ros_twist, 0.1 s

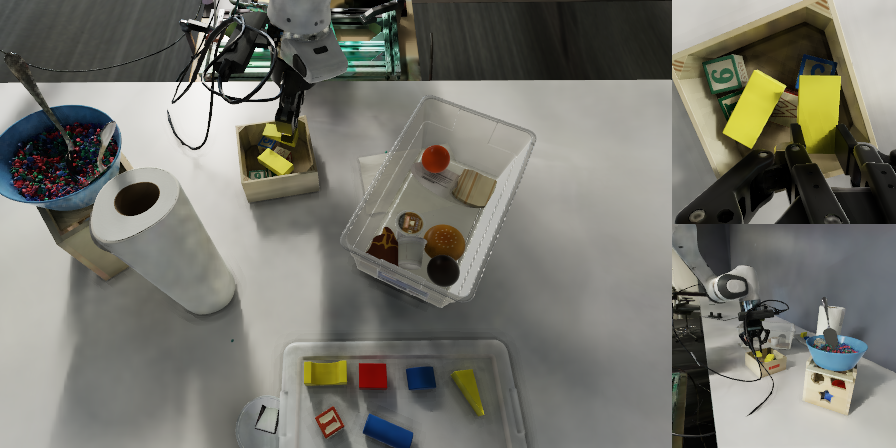R 404 14 74, 9 -16 -98, -98 16 -11, 28. Camera 918 110 670, -48 -2 -88, -1 100 -1

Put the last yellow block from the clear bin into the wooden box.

twist: {linear: {x: 0.000, y: -0.002, z: -0.027}, angular: {x: 0.00, y: 0.00, z: 0.00}}
gripper: {position: 0.000}
